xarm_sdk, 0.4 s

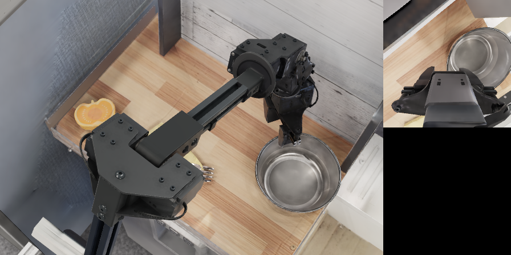R 361 -41 73, -11 -15 -98, -56 -81 18, 35. Camera 6 -155 839, 33 25 -91, 60 -80 0
arm.set_servo_cartesian([361.0, -41.3, 72.5, 169.3, 0.4, -34.6])
arm.set_gripper_position(572)

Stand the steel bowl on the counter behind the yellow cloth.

arm.set_servo_cartesian([361.7, -43.6, 64.9, 169.1, 0.4, -34.4])
